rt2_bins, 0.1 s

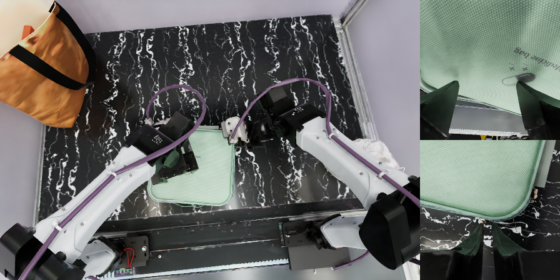R 286 -94 86, -7 69 -72, 100 9 0, 11. L 209 97 101, 1 1 -100, 25 -97 -1, 75. Camera 146 3 768, 22 -2 -97, -9 -100 0

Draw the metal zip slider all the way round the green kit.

0 131 129 128 129 127 129 236 128 128 128 128 128 127 34
